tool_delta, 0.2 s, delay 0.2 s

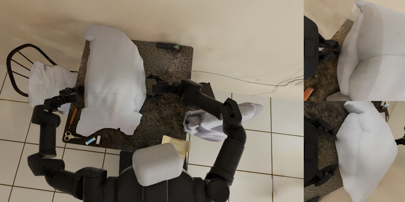R -39 1239 426, -71 64 29, 4 -38 92, 92. L -443 1257 418, 38 72 58, 22 53 -82, 0. Camera 1278, 0 97 26, 100 0 0

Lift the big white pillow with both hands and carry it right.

R531497529500501500499 L534508514499501501500
